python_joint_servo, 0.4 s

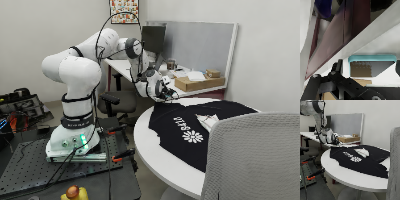R joints 45 69 -10 -84 -9 198 19, 639 522 5, 56 43 -71, -60 80 0, 88. Camera 79 -732 576, 28 86 -41, 95 -31 0
arm.servo_j([0.792, 1.202, -0.181, -1.462, -0.156, 3.452, 0.323])
arm.gripper.move(0.088)

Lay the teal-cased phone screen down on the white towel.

arm.servo_j([0.789, 1.214, -0.177, -1.446, -0.154, 3.458, 0.324])
